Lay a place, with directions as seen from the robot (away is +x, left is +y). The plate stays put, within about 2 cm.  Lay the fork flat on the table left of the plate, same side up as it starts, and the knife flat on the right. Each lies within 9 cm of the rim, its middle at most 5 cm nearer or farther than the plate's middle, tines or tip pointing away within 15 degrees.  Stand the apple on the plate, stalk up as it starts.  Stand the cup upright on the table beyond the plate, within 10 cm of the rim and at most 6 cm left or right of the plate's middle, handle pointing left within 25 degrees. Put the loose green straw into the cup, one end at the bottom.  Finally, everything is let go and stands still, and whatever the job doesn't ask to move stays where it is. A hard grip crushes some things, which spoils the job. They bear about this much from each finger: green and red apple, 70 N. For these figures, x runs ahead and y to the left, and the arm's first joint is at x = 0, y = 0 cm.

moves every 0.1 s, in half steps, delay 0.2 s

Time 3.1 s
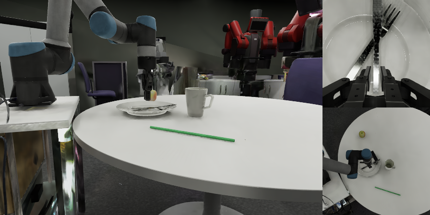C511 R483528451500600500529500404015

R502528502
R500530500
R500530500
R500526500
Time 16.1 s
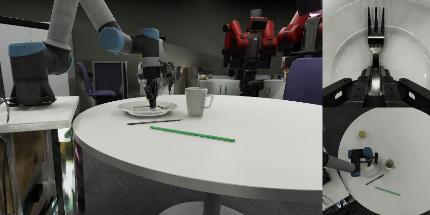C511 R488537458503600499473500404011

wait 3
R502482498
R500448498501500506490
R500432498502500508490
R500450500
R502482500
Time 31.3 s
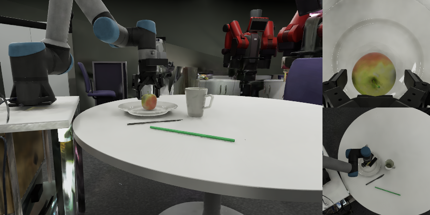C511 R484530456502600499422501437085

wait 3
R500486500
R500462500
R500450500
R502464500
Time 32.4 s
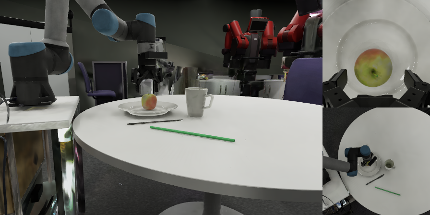C511 R483523456502600499422501437085

R504498499
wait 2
R519494494500508498500
R565478477501524496500
R621458454505548493500
R662440431508564490500
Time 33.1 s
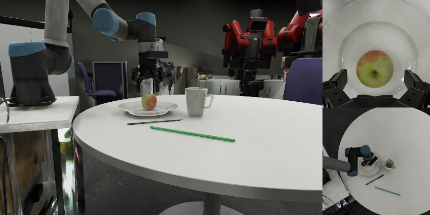C511 R486522455503600499420502439085

R668436422508570490500
R646442424508562490500
R599462446505544495500
R546484473504522497500
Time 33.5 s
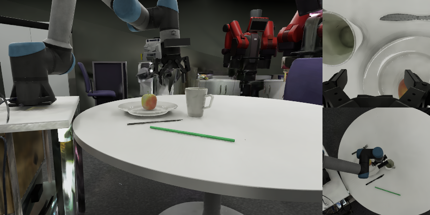C511 R513512444509600501404509472085

R511498494502506500500
hold
hold
hold
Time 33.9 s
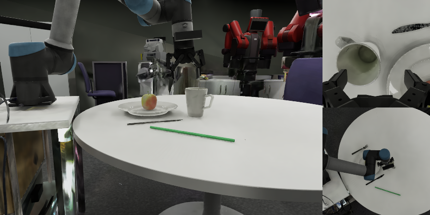C511 R522508439511599501402511486085

hold
R498512500500502500460
R496524503500502500460
R496526503500500502460
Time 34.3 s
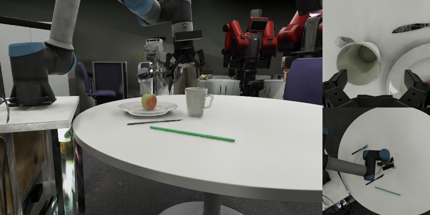C511 R522509439511599502402511486084

R498528502500500502463
R498532500500500502477
R500538500500500500489
R498536502
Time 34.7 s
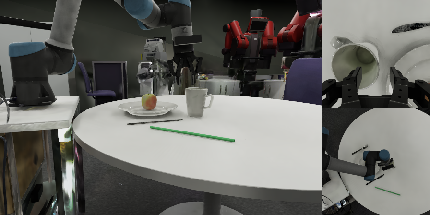C511 R521512439511599502401511487037

R498534502
R498522502
R498518500
R498516502
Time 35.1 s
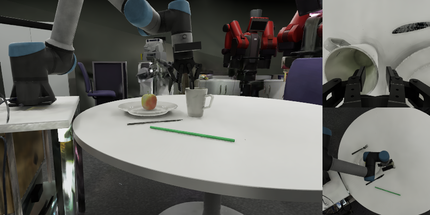C511 R521518439511599501401511487032

R498516502
R498512502
R498506500500500500468
R498502502500500500468
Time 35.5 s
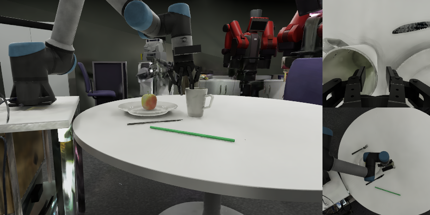C511 R521520439511599501401511487032

R498502502500500500469
R498502502500500502483
R500500500500500500494
R498500500500500500494
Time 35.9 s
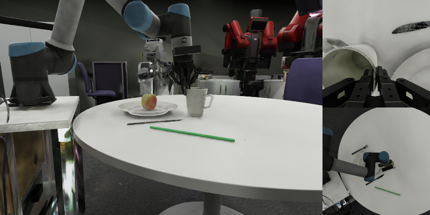C511 R521520439511599501401511487006

R500500500500500500494
hold
R500494500
R500490500
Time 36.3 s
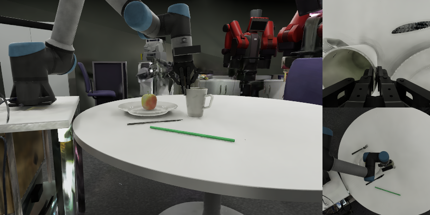C511 R521520439511599501401511487006

R500482500500484500494
R502474500500466500494
R504466499500454498494
R504464499500454498494
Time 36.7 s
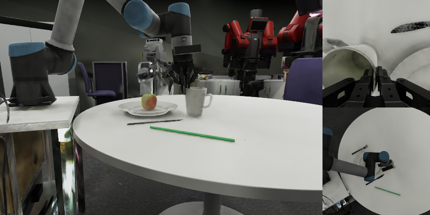C511 R521519439510599502402510482006

R504464499500454498494
R504464499500454498494
R506474499500470498494
R506484497500488498494
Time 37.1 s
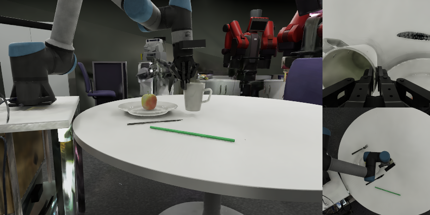C511 R520514439509599505411510455006

R506492497
R504492497
R504492497
R504494497
R504496499
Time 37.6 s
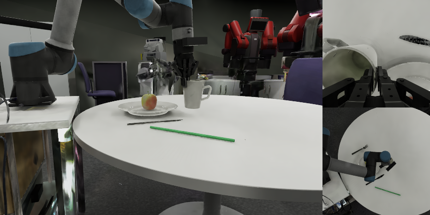C511 R521513439509599506416510447006

R502496500
hold
hold
hold
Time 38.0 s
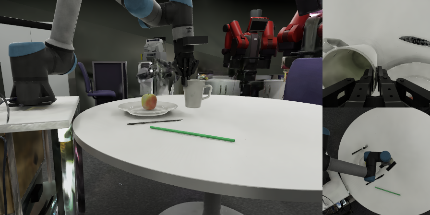C511 R521512439509599506416511447006

hold
R502500502500498500494
R503500504500492500494
R507500507498484500494
R509504513498474500494
R514504518498466502494
R516506521498458502494
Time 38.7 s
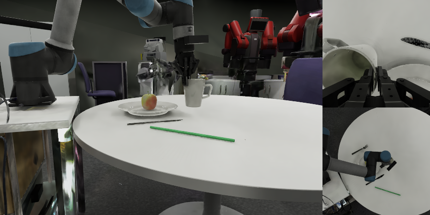C511 R522511440509599506419511442006

R519506525498452502494
R520508529498446502494
R520508531498442502494
R523508534498438502494
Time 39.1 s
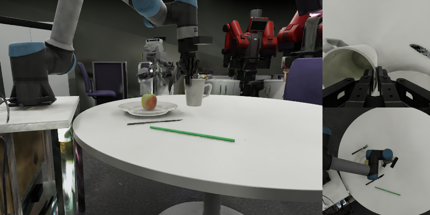C511 R525511443507600507437509423006

R523508536498434502494
R524508538498432502494
R522508539498430502494
R520508539500430502494
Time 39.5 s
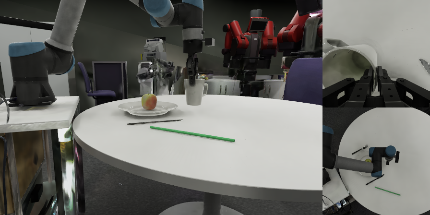C511 R529512449503600507471508405006

R520510539501430504494
R520510539501432504494
R518510539500434502494
R516510538502438502494
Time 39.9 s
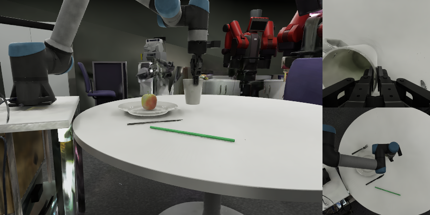C511 R533512455499600508513508401006

R513510536502442502494
R512510532503448504494
R510508531502452502494
R509508525502460502494
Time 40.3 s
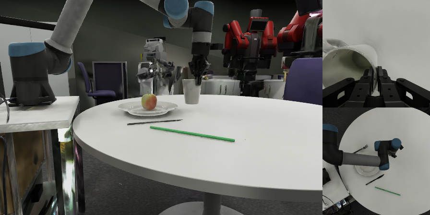C511 R536513462496600508549509413006

R506508521502466502494
R503508516500476502494
R500508512500484502494
R499508506500494502494
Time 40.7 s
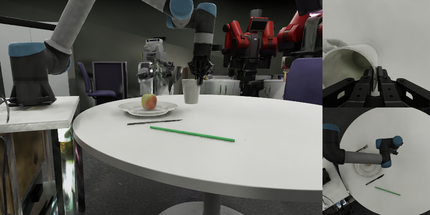C511 R538513466493599508569510428006

R499508504
R498508502
R498506502
R500506500
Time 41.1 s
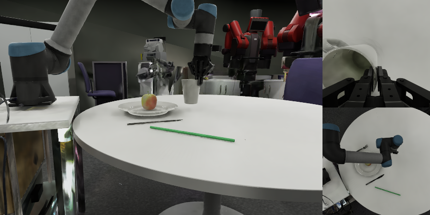C511 R538513467493599508572511431006

R500504500
hold
hold
hold
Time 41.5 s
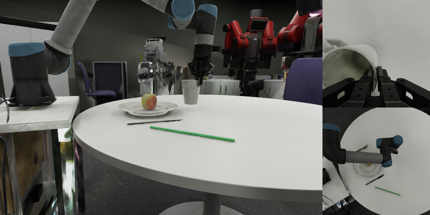C511 R538514467492599508572511431006

R498510500500484500494
R498516500500466500494
R500522500500454500494
R500522500500454500494
R500520500500472500494
R500518500500486500494
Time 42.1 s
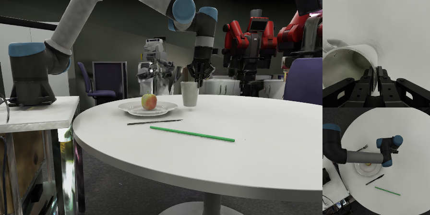C511 R538516467491599506584511446006

R500512500
R498508500
R498504500500500500529
R498504500500500500529
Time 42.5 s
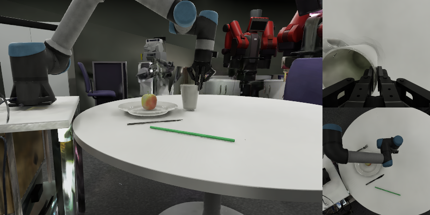C511 R538519467490599506588511454006

R498504500500500500529
R498504500498500500518
R498492500498500500507
R498478500
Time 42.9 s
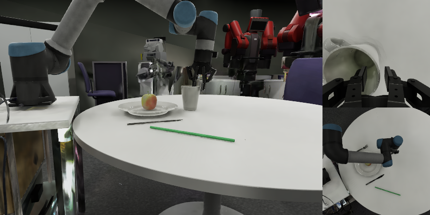C511 R538519467490599506588511454031

R500466500500500500530
R502462500500500500530
R504460499500500498529
R504460499500500498517
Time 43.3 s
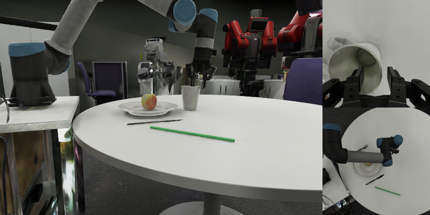C511 R538516467489599505588512454042

R504470499502500498506
R502480500
R502490500
R502490498
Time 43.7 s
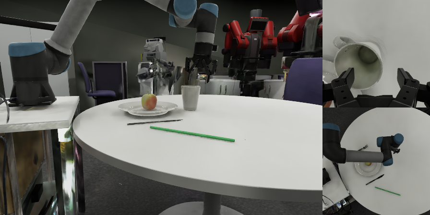C511 R538512467490599505588512454065

R502492498
R502492498
R502494500
R502496500
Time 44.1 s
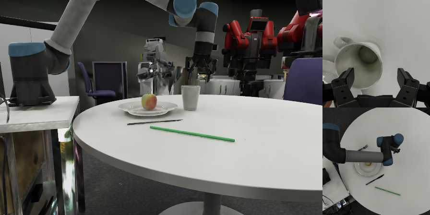C511 R538511467490599505588512454065

hold
R502500491498504500500
R504506469498516500500
R507514433496534499500
R510524396496552499500
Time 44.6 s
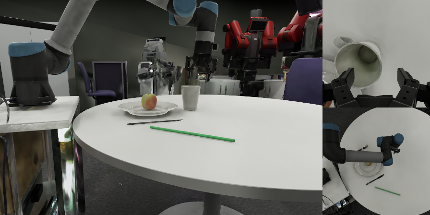C511 R538511466490599505588511453065

R509532368494566499500
R504536344494576499500
R492544326494584499500
R484546316494590499500
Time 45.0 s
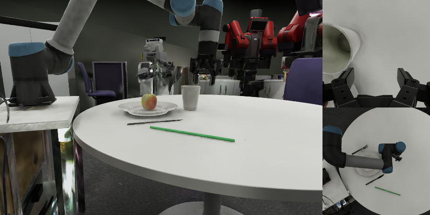C511 R540514447493600505568508427065

R473550312494594499500
R464548316494594499500
R453548324494592499500
R448544339494584499500
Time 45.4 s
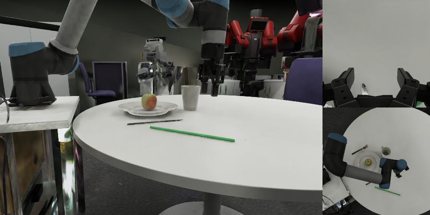C511 R538520415497600504519504402065

R448540359496576499500
R451536385498564500500
R459530414498550500500
R472524449498530502500
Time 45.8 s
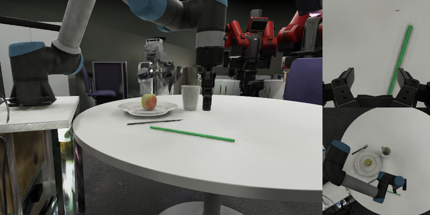C511 R530526386500600501469501405065

R486516478500512500500
R493512495
R496510501
R496508501
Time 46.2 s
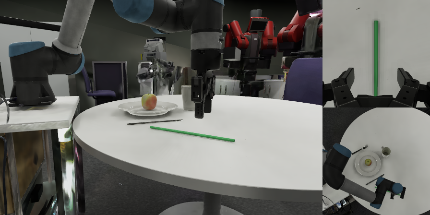C511 R526528377501600500452500412065

R496508503
R498506500
R498504500
hold
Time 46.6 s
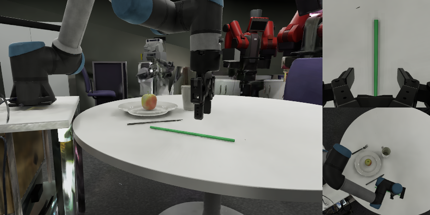C511 R525529377501600500452500412065

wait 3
R500512500
R502524500
R500534500
R500536500
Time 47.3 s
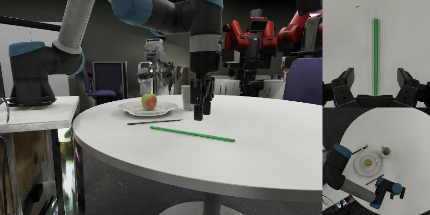C511 R525530377501600500452500412065

R500536502
R500524502
R500522502
R498522502
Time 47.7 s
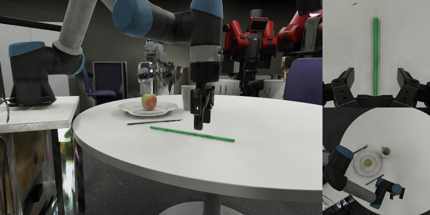C511 R525536377501600500452500412065

R500526502
R498522502
R500520502
R500512502500498502460
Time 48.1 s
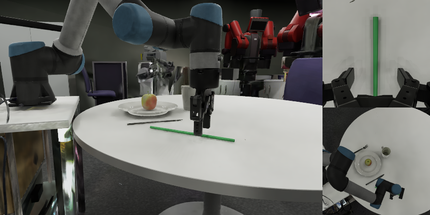C511 R525540377501600500452500412065

R500506502500498502460
R500500500500500500460
R500498500500500500460
R500498502500500500465
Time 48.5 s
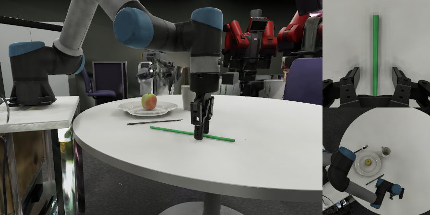C511 R525542377500600500453500412042

R497496505500498500478
R501496506500498500491
R496496503500500500494
R500498502500500500495
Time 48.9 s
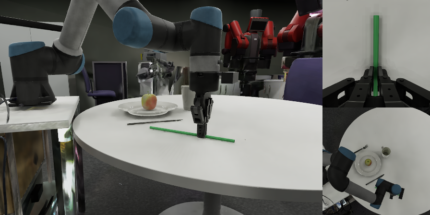C511 R525541377500600500453500412005

R500498502500500500495
R502496502
R502496502
R502492500
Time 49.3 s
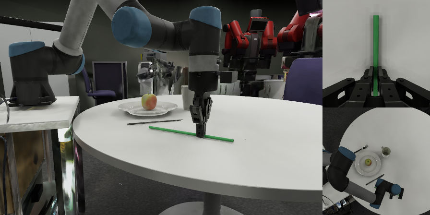C511 R524541377500600500453500412005

R502488500
R502476500
R502468500
R504460499
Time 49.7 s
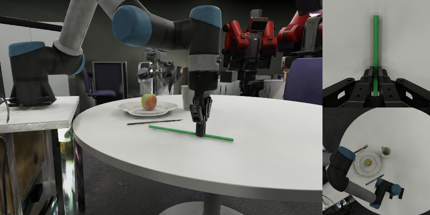C511 R524540377500600500453500412005

R504460499
R504462499
R502474500
R504486497
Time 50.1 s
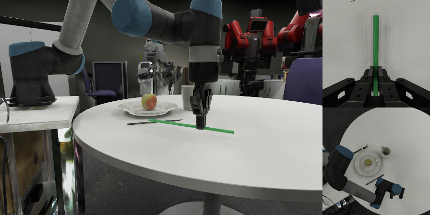C511 R524535377499600500453500412005

R504492497
R502494500
R502496500
R502496500
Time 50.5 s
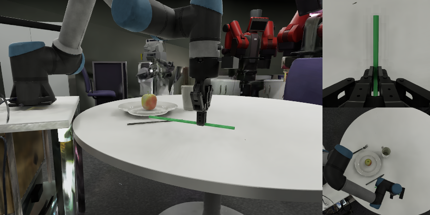C511 R524533377500600500453500412005

R502496500
hold
hold
hold
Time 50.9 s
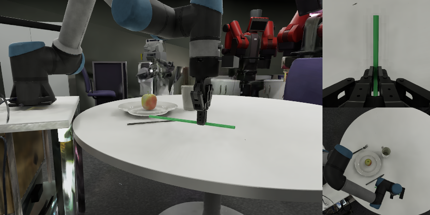C511 R525532377500600500453500412005

R506496509501498496495
R527488531504492487495
R554474565509480474495
R579456603513468461495
R595436638516458448495
R601412670516450438495
R595390693517442431495
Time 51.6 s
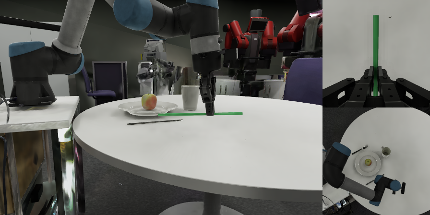C511 R535527390517598507466512407005

R579368713514434426495
R555352726513430422495
R523342730511430420495
R491340724510430425495
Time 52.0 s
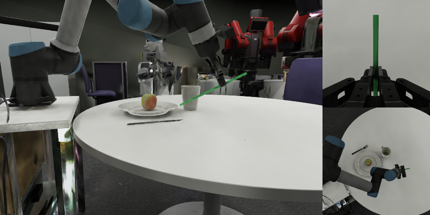C511 R551506424550581529510527404005

R463348707508434429495
R444364682506440436495
R436388651505450444495
R441416614504462456495
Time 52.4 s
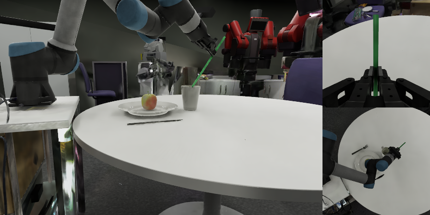C511 R550478463563551558559516421005

R459450569503476473495
R480480531500490490495
R493496507
hold
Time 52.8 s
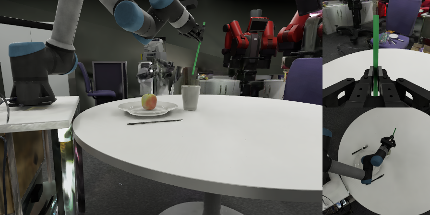C511 R541464482560534573577501436005

hold
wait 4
R500514500
R500524500
R500534500
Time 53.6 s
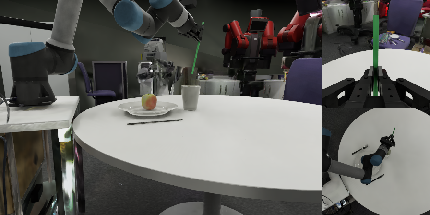C511 R540464483559535573577500437005

R500536500
R500538500
R500540500
R500540498
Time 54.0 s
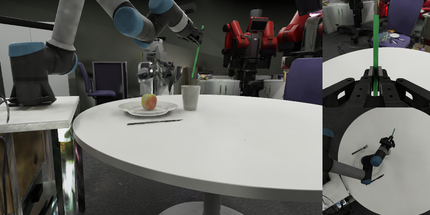C511 R540468483559534573577500437005

R497540496
R497538496
R497538494
R499538494
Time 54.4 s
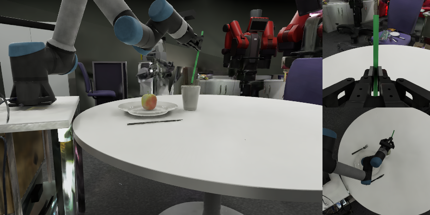C511 R540474482559534573577500437005

R497538494
R497538494
R497538494
R498538492
